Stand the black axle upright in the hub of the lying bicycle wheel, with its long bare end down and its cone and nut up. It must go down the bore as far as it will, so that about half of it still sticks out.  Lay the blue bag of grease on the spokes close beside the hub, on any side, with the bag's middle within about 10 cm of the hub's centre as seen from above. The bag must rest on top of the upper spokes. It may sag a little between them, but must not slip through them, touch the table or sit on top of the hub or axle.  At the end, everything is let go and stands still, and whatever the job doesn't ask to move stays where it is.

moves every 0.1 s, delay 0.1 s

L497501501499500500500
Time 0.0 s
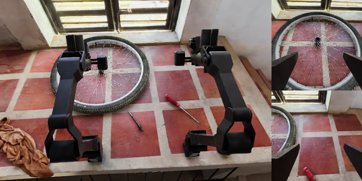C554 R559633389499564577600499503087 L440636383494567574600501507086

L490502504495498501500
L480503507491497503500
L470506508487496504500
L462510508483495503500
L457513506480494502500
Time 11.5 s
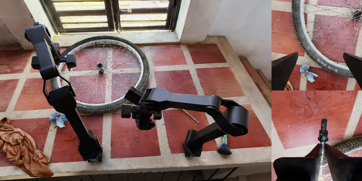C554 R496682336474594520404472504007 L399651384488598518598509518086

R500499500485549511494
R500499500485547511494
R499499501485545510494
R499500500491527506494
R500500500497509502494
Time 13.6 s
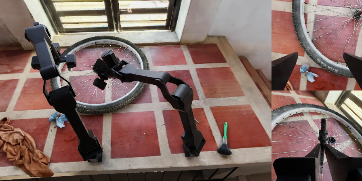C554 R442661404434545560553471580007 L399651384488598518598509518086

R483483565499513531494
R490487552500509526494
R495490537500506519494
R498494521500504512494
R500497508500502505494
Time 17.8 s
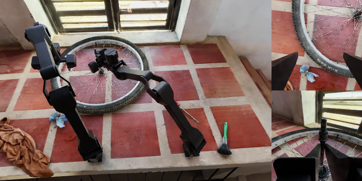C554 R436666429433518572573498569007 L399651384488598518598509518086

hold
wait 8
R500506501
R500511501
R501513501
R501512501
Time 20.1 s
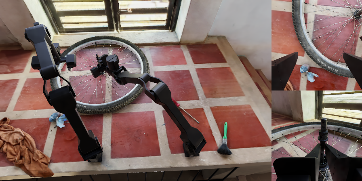C554 R436677429433518572573498568007 L399651384488598518598509518086

R500504500
R500504500
R500504500
R500505500
R500505500
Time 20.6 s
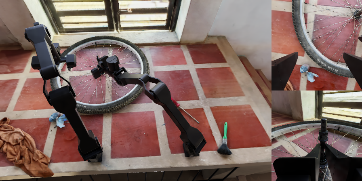C554 R436679429433518572573498568007 L399651384488598518598509518086

R500505500
R500504500
R500503500500499500528
R500502500500499500528
R500500500500500500523
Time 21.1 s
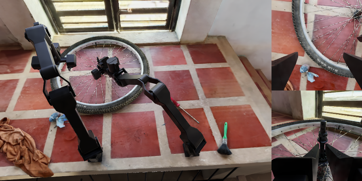C554 R436681429433518572573498569022 L399651384488598518598509518086

hold
hold
hold
hold
R501498499
R504491496499500499500
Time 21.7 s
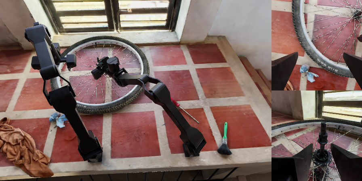C554 R436681429433518572573498569034 L399651384488598518598509518086

R509481492498500498500
R514471487497500497500
R519465481496499497500
R524462475495499496500
R530462470495500495500
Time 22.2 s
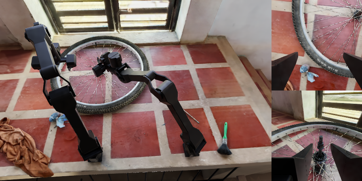C554 R443668423433525570572498569034 L399651384488598518598509518086

R534465465494500495500
R538469461494500495500
R541474459494500495500
R541479459495500496500
R540485460495500496500
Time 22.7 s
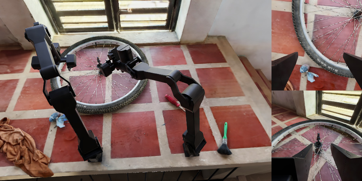C554 R462650402436538567572499569034 L399651384488598518598509518086

R536490464495500497500
R531495470496500497500
R523497477497499498500
R514499486
R505500494
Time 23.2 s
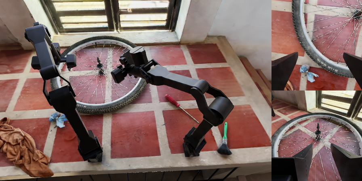C554 R476646389438544564572500570034 L399651384488598518598509518086

hold
hold
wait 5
L499501499
L495504496501497500500
L491508492501494499500
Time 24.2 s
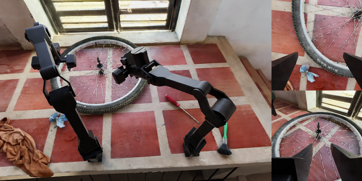C554 R476646388437544564572500570034 L399652383488598518598509518086

L486512487502492499500
L483516482502490499500
L482519478502488499500
L482522474502486499500
L482525470503485499500
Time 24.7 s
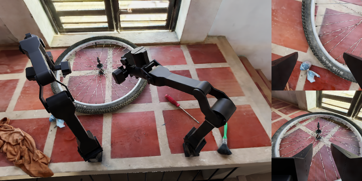C554 R476646388437544564572500570034 L391659374486597518594507534086

L484528467503485499500
L487529465503484499500
L490529464503484499500
L493530464503485499500
L497529465503486499500
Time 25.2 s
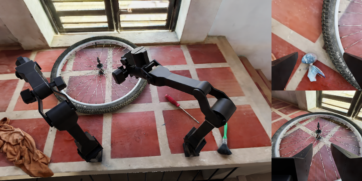C554 R476646388437544564572500570034 L384673357482597519581504559086

L500527468503487499500
L501524472503489500500
L502520477502491500500
L502514483501493500500
L501508490501496500500
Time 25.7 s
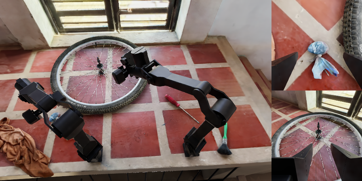C554 R476646388437544564572500570034 L385685341478596518567501574086

L501504496
hold
hold
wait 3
L500506502
L499511504
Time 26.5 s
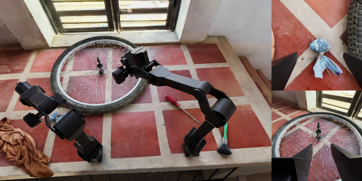C554 R476646388437544564572500570034 L385686340478596519566500575086

L498513504
L498512503
L499511503
L500506501
L499506501
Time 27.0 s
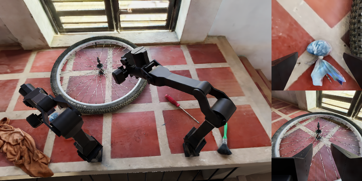C554 R476646388437544564572500570034 L385692342478596519566500575086

L498507502
L498508502
L498507501
L498507501
L499506501
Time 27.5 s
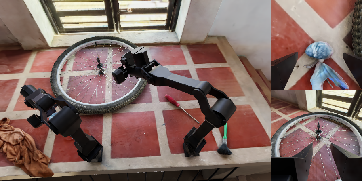C554 R476646388437544564572500570034 L384695343478596519566500575086

L499505501
L499505501
L499505501
L499505501
L499505500
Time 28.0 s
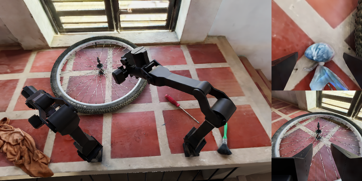C554 R476646388437544564572500570034 L383697343478596519566500575086

L498504501
L499504501
L499504501
L499505501
L498505501
